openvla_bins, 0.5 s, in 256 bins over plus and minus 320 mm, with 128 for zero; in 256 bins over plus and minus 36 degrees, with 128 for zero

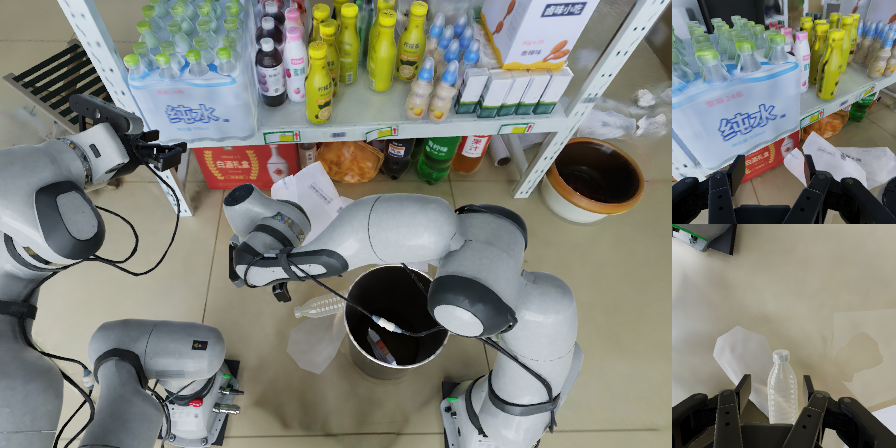R -133 173 1061, 18 66 73, -19 -70 69, 58. L -334 -166 807, 36 -36 86, 89 41 -20, 66. Camera 1138, 2 -52 -85

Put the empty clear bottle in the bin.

128 128 128 128 128 128 164 128 128 128 128 128 128 189
